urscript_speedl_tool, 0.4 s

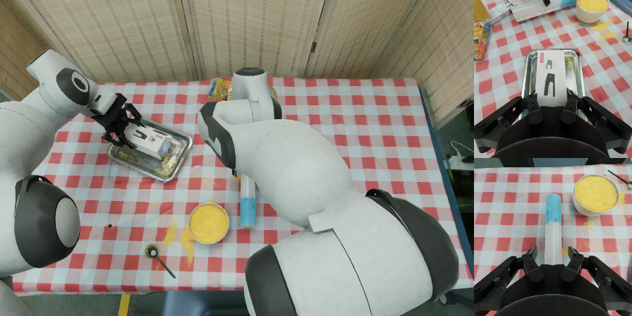R 15 825 294, 0 91 -42, -100 0 1, 70. L -338 814 413, 45 87 -21, -42 0 -91, 53. Camera 878, -2 92 38, 100 2 0

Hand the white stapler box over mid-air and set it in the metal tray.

speedl(in_tool([-0.002, 0.000, 0.022, 0.00, 0.00, 0.00]), a=5) # right
rq_move(45) # right
speedl(in_tool([-0.012, 0.001, 0.022, 0.00, 0.00, 0.00]), a=5) # left
rq_move(216) # left
